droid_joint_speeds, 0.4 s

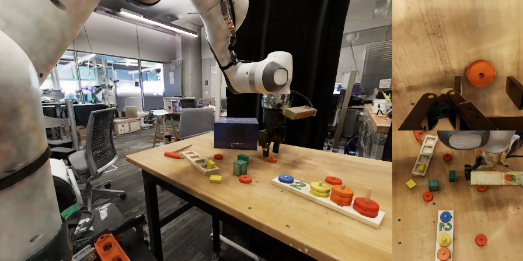R joints 5 34 -5 -97 6 131 -89, 679 9 30, 1 1 -100, -100 8 -1, 54. Camera 64 -299 254, 62 75 -21, 77 -64 -2

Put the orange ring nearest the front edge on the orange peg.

[0.01, 0.00, -0.01, 0.00, 0.01, 0.00, -0.01, 0.34]
